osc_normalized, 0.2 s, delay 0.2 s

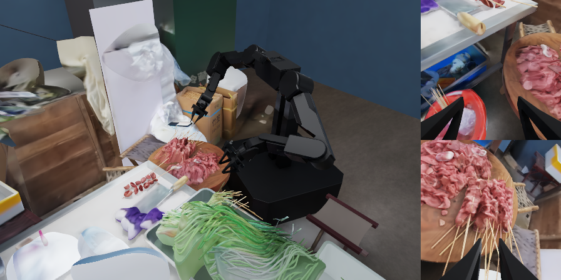R 378 -230 155, 67 46 -58, 74 -50 46, 21. L 391 265 190, 80 -15 -58, -19 -98 -1, 67. Camera 843 1303 1116, -29 -77 -56, -94 35 0

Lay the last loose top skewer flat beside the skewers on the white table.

[0.013, -0.162, -0.036, 0.002, -0.117, 0.062, 0.59, 0.000, 0.000, 0.000, 0.000, 0.000, 0.000, -0.36]
